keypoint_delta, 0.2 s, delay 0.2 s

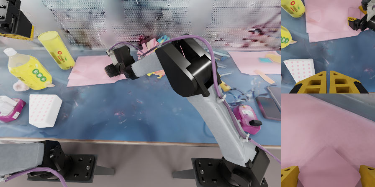R -159 442 511, -56 49 66, 76 0 65, 70. L -303 151 305, 2 88 47, 100 -1 -3, 0. Camera 461, -1 81 59, 100 2 0

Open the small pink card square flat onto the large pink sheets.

R499498499501498501493499497
